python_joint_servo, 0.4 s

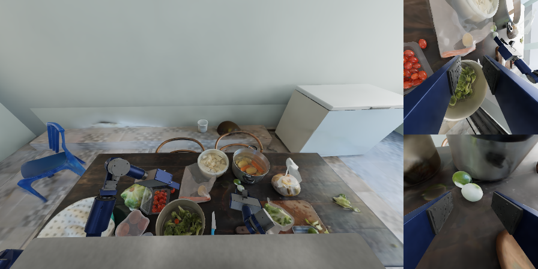R joints -108 96 77 -94 -48 35 50, 503 -259 52, 76 -19 -62, -24 -97 0, 60. L joints -95 -104 109 -117 -20 104 -18, 450 131 228, 14 -59 -79, -22 -80 56, 33. Torso joints 692. Base. Camera 115 -2 858, 76 -1 -65, -1 -100 0
right.servo_j([-1.894, 1.684, 1.351, -1.642, -0.844, 0.606, 0.866])
right.gripper.move(0.060)
left.servo_j([-1.651, -1.810, 1.910, -2.041, -0.357, 1.811, -0.308])
left.gripper.move(0.033)
torso.move(0.692)
base.move(0.000, 0.000, 0.000)

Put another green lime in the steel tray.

right.servo_j([-1.786, 1.684, 1.401, -1.466, -0.873, 0.530, 0.920])
